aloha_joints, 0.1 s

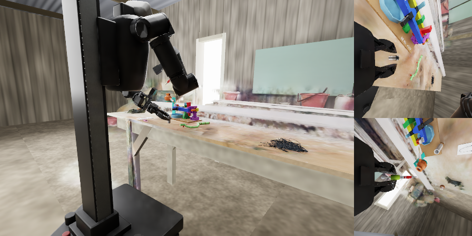R joints -30 -15 37 -125 81 -17 69, 502 78 328, 75 51 -43, -3 68 74, 19. L joints 130 127 78 -114 48 3 11, 324 -34 31, 35 -79 -50, -91 -41 0, 39. Camera -577 -840 258, 76 62 -18, 63 -77 0
[2.270, 2.223, 1.367, -1.986, 0.830, 0.051, 0.185, 0.43, -0.520, -0.263, 0.638, -2.174, 1.412, -0.293, 1.212, 0.20]

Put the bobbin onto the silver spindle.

[2.271, 2.223, 1.370, -1.986, 0.829, 0.055, 0.188, 0.40, -0.520, -0.263, 0.638, -2.174, 1.412, -0.293, 1.212, 0.05]
